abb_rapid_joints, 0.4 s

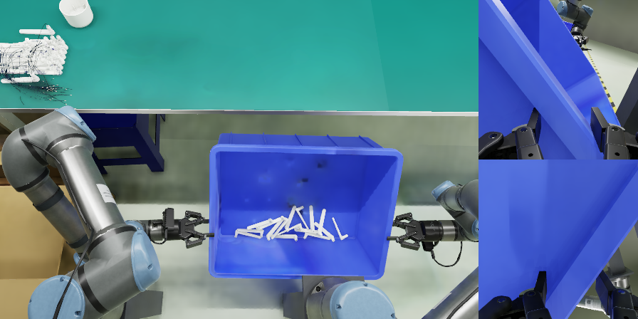R joints -143 -179 -67 -101 127 23, 258 -606 364, 0 98 -18, -96 5 28, 49. L joints -56 -188 -122 -35 29 150, 258 38 367, 8 -99 -13, -95 -12 28, 49. Camera 20 -44 1694, 36 -1 -93, 1 -100 2
T_ROB_R: MoveAbsJ [-142.7,-179.1,-67.3,-100.6,126.6,23.2], vmax, fine, tool0;
T_ROB_R: g_MoveTo 49.1;
T_ROB_L: MoveAbsJ [-56.3,-188.1,-121.8,-34.9,29.3,149.5], vmax, fine, tool0;
T_ROB_L: g_MoveTo 49.3;

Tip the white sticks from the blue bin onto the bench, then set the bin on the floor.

T_ROB_R: MoveAbsJ [-143.2,-179.3,-66.1,-101.8,125.8,21.9], vmax, fine, tool0;
T_ROB_R: g_MoveTo 23.7;
T_ROB_L: MoveAbsJ [-57.0,-188.3,-121.6,-35.9,28.9,151.5], vmax, fine, tool0;
T_ROB_L: g_MoveTo 24.3;
